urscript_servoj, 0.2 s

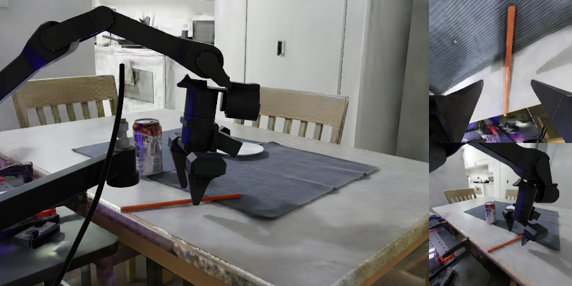R joints -41 141 119 -75 1 -13, 335 -294 28, -10 7 -99, -46 -89 -1, 86. Camera -193 -878 318, 69 68 -25, 70 -71 1
servoj([-0.7150, 2.4559, 2.0814, -1.3117, 0.0144, -0.2341])
rq_move(1)

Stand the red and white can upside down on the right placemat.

servoj([-0.7136, 2.4397, 2.1108, -1.3568, 0.0190, -0.2532])
rq_move(0)
